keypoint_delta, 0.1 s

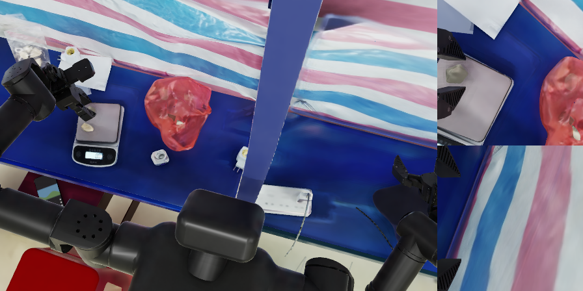R 536 1407 461, -8 59 81, 99 -2 12, 108. L -389 1502 632, 22 97 9, 39 0 -92, 39. Camera 1572, 0 95 32, 100 0 0

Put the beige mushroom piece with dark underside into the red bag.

L500506499498501506502501496
